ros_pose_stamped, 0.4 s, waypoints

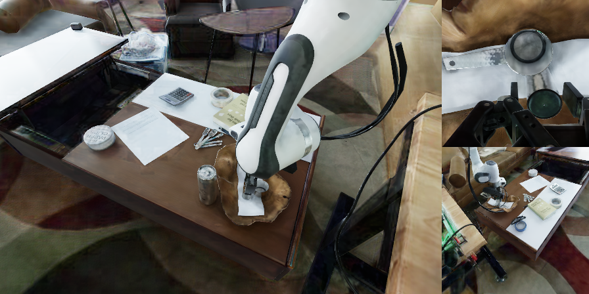R 461 147 69, -4 9 -99, -45 89 10, 55. Camera 329 501 674, 37 -54 -76, -81 -59 2
pose: {position: {x: 0.4611, y: 0.1474, z: 0.0690}, orientation: {x: 0.234, y: -0.971, z: -0.050, w: 0.010}}
gripper: {position: 0.0546}

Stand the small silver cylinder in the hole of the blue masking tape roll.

pose: {position: {x: 0.4611, y: 0.1474, z: 0.0690}, orientation: {x: 0.235, y: -0.971, z: -0.051, w: 0.010}}
gripper: {position: 0.0000}
